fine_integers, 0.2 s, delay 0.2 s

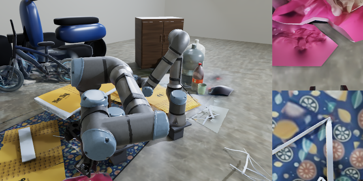R 271 -22 113, 0 1 -100, -83 56 0, 62. L -394 504 375, 15 8 -98, 48 -87 0, 30. Camera -921 611 922, 80 -44 -41, -49 -87 0
27124,-2192,11300,-14706,27722,80,6162,-39400,50379,37549,-29929,-7748,-2630,2975

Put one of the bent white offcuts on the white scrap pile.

26354,-1860,2646,-14725,27725,67,6220,-39405,50382,37546,-29929,-7746,-2632,3031
